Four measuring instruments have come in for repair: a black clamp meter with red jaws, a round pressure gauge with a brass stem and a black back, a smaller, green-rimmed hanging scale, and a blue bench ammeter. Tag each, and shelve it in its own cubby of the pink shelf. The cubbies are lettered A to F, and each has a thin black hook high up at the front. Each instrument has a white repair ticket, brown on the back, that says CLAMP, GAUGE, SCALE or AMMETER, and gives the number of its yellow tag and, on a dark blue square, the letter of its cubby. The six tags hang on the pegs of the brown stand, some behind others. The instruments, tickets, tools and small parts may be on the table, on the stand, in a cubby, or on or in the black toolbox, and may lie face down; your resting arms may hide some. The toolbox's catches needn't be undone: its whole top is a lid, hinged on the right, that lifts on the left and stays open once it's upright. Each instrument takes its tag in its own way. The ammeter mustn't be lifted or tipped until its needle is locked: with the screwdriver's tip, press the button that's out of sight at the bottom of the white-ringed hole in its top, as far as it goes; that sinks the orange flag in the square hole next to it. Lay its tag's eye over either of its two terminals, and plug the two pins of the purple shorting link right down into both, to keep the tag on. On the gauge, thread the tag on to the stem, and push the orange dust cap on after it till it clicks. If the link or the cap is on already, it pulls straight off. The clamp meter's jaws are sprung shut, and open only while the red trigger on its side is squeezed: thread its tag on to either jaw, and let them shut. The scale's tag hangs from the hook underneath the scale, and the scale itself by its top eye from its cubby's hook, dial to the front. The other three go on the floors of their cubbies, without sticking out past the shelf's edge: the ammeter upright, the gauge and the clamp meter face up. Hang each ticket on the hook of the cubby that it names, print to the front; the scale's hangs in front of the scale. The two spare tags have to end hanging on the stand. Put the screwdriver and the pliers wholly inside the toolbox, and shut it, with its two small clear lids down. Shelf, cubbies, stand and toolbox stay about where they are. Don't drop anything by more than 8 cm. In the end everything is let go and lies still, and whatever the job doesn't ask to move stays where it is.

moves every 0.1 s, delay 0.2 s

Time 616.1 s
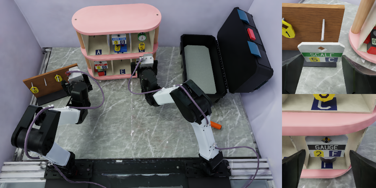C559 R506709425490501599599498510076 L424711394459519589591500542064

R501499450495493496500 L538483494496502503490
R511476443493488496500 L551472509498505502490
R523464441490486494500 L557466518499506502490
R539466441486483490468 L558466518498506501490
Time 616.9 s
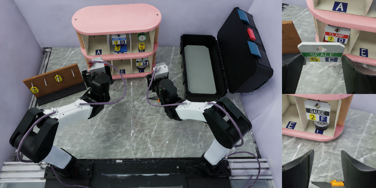C559 R525700396474518595595489528044 L456692398473517595596501528064

R552532432468473479500 L557476517495506505490
R552537430467472480500 L557475517496505504490
R551540428466471481500 L557475517496505504490
R550537429466470483500 L556477516496505505490
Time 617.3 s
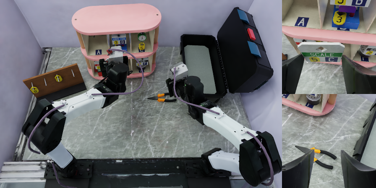C559 R545700382464541584587481546044 L477681403481517597598502519064

R548529433468470485500 L556478517496505505490
R552526436470471484500 L556476518497505504490
R555530437469471482500 L557475519498505502490
R556535442470470482500 L537485523498502502490
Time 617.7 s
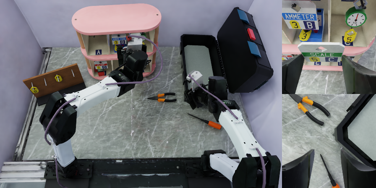C559 R569709367462572559573484567044 L499668410489516598599501511064

R555535447472468483500 L517496526498499503490
R548533459479470488500 L501508519497498504490
R543531469486472492500 L496511514497498504490
R532527474490481497500 L495509509497499503490
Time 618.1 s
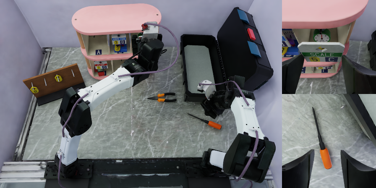C559 R586720356466588533558492581044 L508663415491515599600500509064

R523522476491489500500 L497506506
R510511481493493502500 L498505506
R500505484494495502500 L498505506
R494501486495496503500 L499505506
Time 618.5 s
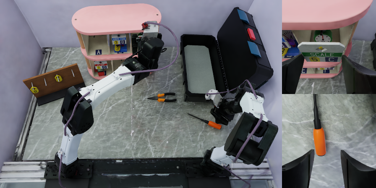C559 R597728352466591523549496587044 L507664416490516598600502510064

R492499487495497503500 L500505504
R492499486494498503500 L501503502
R492500486494499503500
R492499487494499503500 L501498500
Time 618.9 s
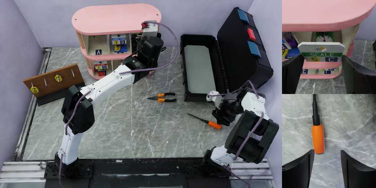C559 R598729352466591523546495589044 L506666417489517598599503510064

R494499489495499502500 L501498500
R495499492497499502500
R497499496
hold
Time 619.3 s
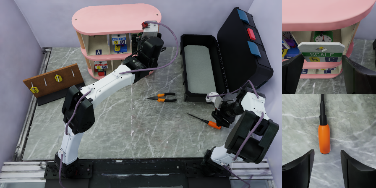C559 R596729348463591518545501589044 L506666417490517598599503510064

hold
R501499502
R501499502
R501499502
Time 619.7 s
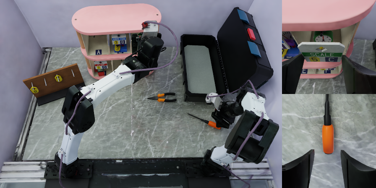C559 R596729348463591517545501589044 L506666417490517598599503510064

R501499502
R501499502
R501499502
R501499502
R500499502
R501499502
R500499502
R500499502
R500499502
R500499502
R500499502 L500500503
L499500506
L499500508
L498501510
L497501511
L497500511499500500490
L498500508
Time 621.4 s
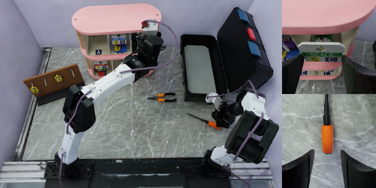C559 R596729348463591518545501589044 L506666419489517598599502510064

L499501504
L499504501
L500504500
L499504500
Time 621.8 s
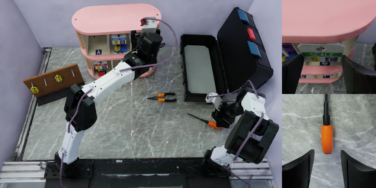C559 R596729348463591518545501589044 L506665421489516598599501511064

L500504500
L499504500
L499504500
L499503500
L499502501
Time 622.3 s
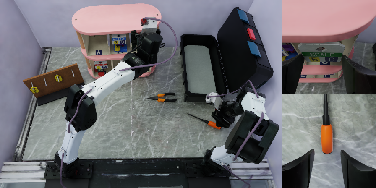C559 R596729348463591518545501589044 L506665421490517598599502510064

hold
hold
hold
hold
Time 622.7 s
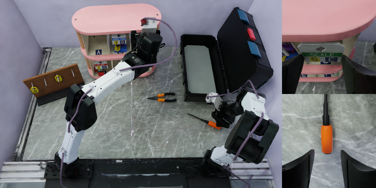C559 R596729348463591518545501589044 L505666421490518598599503510064

hold
L500499500
L500500501
L500500504
L500500507
L499501509
L499502510501500499490
L499502507
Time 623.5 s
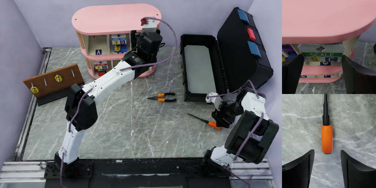C559 R596729348463591518545501589044 L505666423489518598599502510064

L500502506
L502502505
L502501504
L502500504
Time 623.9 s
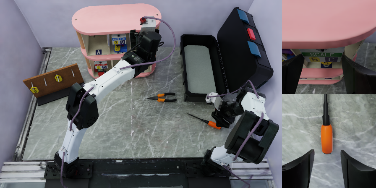C559 R596729348463591518545501589044 L505668425489519598599503510064

L501499503
L501499502
L501499502
L501499502
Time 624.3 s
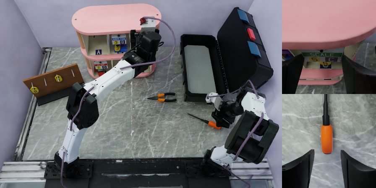C559 R596729348463591518545501589044 L505668425490518598599502510064

hold
hold
L500502500
L500503500
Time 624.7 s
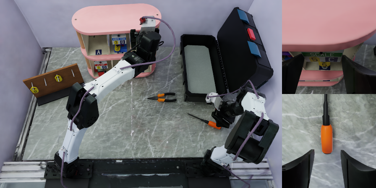C559 R596729348463591518545501589044 L505667426490517598599500510064

L500504500
L500505499
L500504499
L500503499
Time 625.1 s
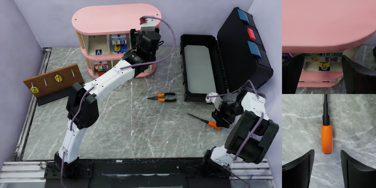C559 R596729348463591518545501589044 L505667426490516598599501510064

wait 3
R500505503501500499500
R500509506502499499500
R498513507
R496517504501498500500
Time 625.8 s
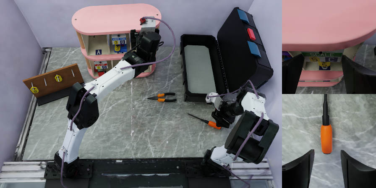C559 R596729349464591519545499589044 L505668426490517598599501510064

R492521500
R490524497498498502500
R489525497497498502500
R490523497498499502500
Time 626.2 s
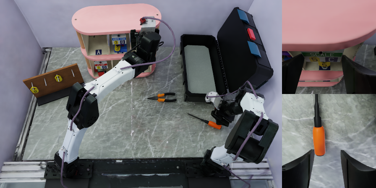C559 R596731352465591522544495589044 L505668426490517598599501510064

R491520497497499502500
R491518494497499502500
R490518493496499502500
R489519490495499503500
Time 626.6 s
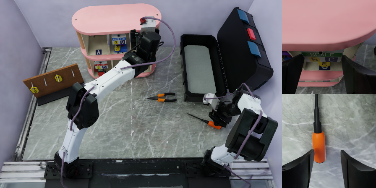C559 R595734353465591523544495590044 L505668426490517598599501510064

R489519488494499503500
R491516489494499503500
R492514490495499503500
R492512491495499502500
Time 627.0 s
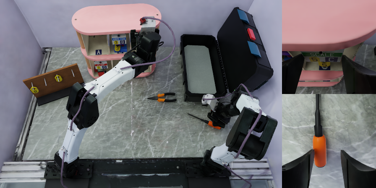C559 R594736352464591521544496590044 L505668426490517598599501510064

R493511491496499502500
R493511491496499502500
R493511491496499502500
R494510492496499502500
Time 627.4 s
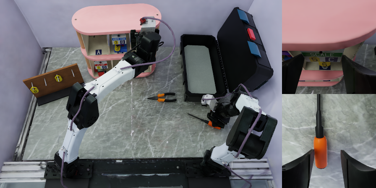C559 R594737352464591521544497590044 L505668426490517598599502510064

R496506495
R498502498
hold
hold
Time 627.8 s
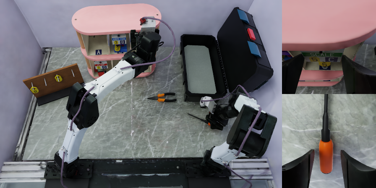C559 R592739350462591517543501590044 L505668426490517598599502510064

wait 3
R500499500500501500460 L500499500500500500514
R500499500500501500460 L500500500499500500513
R500499500500500500469 L500499500500500500513
R500499500501500500477
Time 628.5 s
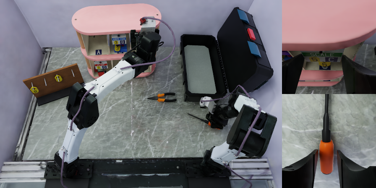C559 R592739350462591517543501590024 L505668426490518598599502510075

R500499500501500500477 L500498501
R500499500500500500477 L500498501
L500497501
L500498501
L500498501
L500498501
L500498501
R497487494497502501490 L500497488501499499500
R494475487493504503490 L499497476501497498500
R495465487494506503490 L503500461499501498500
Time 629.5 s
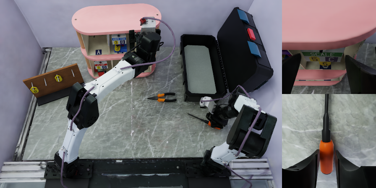C559 R592739349462591517543501590024 L505669426490518598599502510076

R497459491496508502490 L505498449499503497500
R498460493497510501490 L486495443497505496500
R498462493496512501490 L463495443494504496500
R499462494496515501490 L441500447491503497500
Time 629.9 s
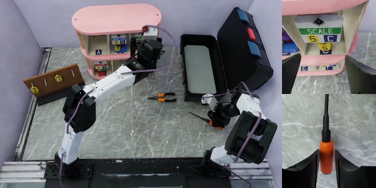C559 R591729347462591517548504587024 L507674414493523597600506505076

R500461495497517501490 L432505451489503498500
R504460497498519498490 L430514451488503499500
R509459499498520495490 L432523450486503500500
R511453510500528494490 L435527449485504501500
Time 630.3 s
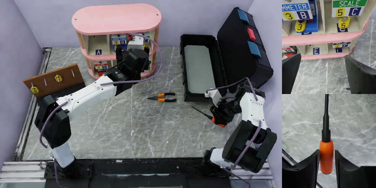C559 R590718346464591521560505580024 L488673398497530595600504502076

R513447520500536492490 L436527449484505501500
R511448533502542493490 L435527449484506502500
R510452542503547495490 L436528448484507504500
R509466551503549497490 L438530447484508504500
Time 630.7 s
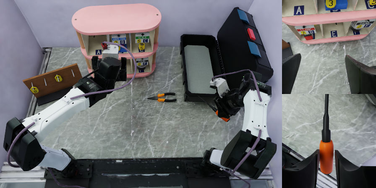C559 R592703352475591532579500562024 L467676384499540591600503500076

R510477561503551498490 L440533446483509504500
R510491572503551498490 L441535445482509503500
R510497580504552497490 L444535445482510502500
R508506586506547498490 L449532449484511501500
